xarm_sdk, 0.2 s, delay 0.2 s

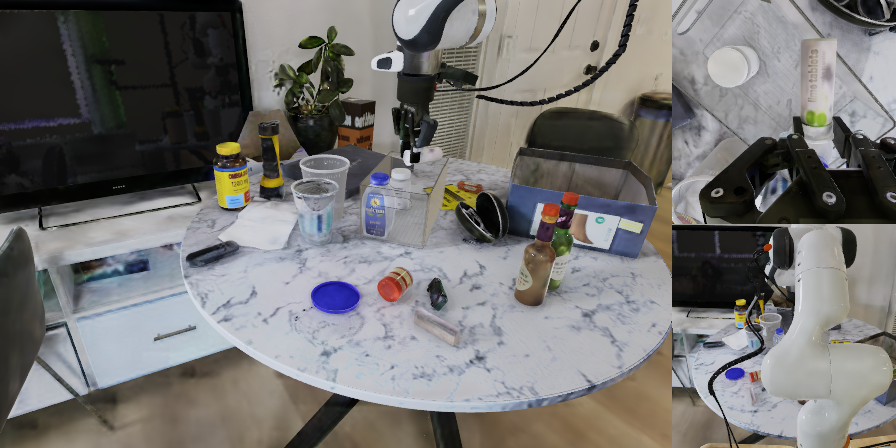R 720 -76 179, 2 -3 -100, -96 28 -3, 32. Camera 152 596 460, 69 -56 -46, -63 -77 1
arm.set_servo_cartesian([720.0, -76.0, 178.8, -178.4, -1.5, -106.2])
arm.set_gripper_position(311)

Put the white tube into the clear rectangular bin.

arm.set_servo_cartesian([734.3, -75.1, 81.1, -180.3, 0.3, -105.2])
arm.set_gripper_position(0)
